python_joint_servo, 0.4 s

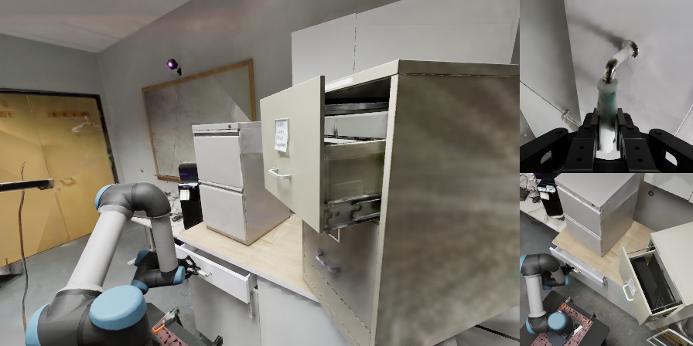R joints -141 -33 123 -201 -145 -47, 435 264 -79, 68 -50 -53, 61 0 79, 12. Camera -163 -590 669, 80 55 -23, 55 -83 -6
arm.servo_j([-2.459, -0.581, 2.143, -3.511, -2.533, -0.820])
arm.gripper.move(0.012)

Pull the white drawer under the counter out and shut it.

arm.servo_j([-2.425, -0.593, 2.183, -3.491, -2.546, -0.769])
arm.gripper.move(0.000)
